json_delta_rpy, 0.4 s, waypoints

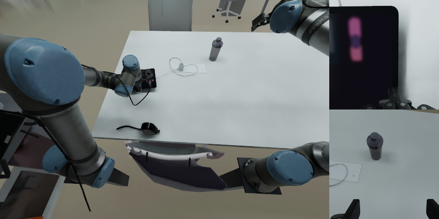R 598 -427 404, 57 3 -82, 11 -99 4, 88. L 515 219 53, 32 5 -94, -93 -16 -33, 0. Camera -114 2 760, 54 4 -84, 5 -100 -2

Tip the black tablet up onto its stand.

{"right": {"position": {"x": 0.0, "y": -0.1, "z": 0.2}, "rotation": {"roll": 0.0, "pitch": 0.1, "yaw": 0.0}}, "left": {"position": {"x": -12.5, "y": -2.5, "z": -15.7}, "rotation": {"roll": 0.4, "pitch": -0.8, "yaw": 0.0}}}
